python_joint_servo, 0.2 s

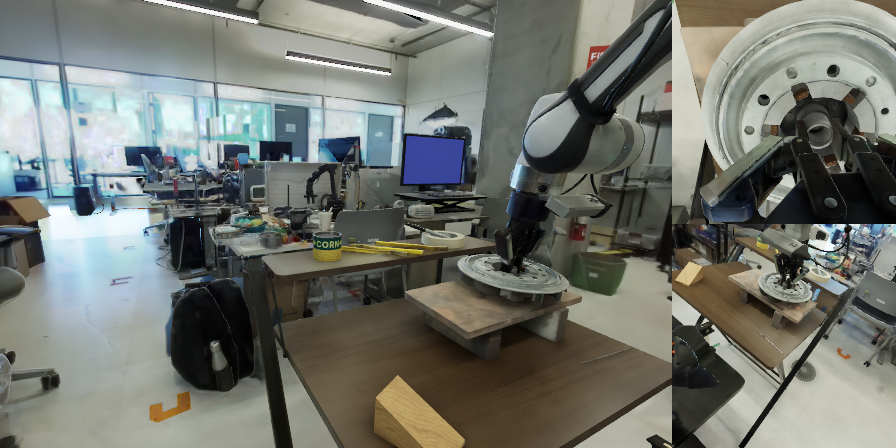R joints -12 43 5 -99 -4 151 -10, 697 -84 134, 14 2 -99, -7 100 1, 27. Camera 243 530 358, 89 -40 -20, -40 -91 2
arm.servo_j([-0.216, 0.751, 0.090, -1.729, -0.070, 2.628, -0.167])
arm.gripper.move(0.027)

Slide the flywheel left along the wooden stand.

arm.servo_j([-0.194, 0.692, 0.094, -1.728, -0.070, 2.592, -0.141])
arm.gripper.move(0.000)
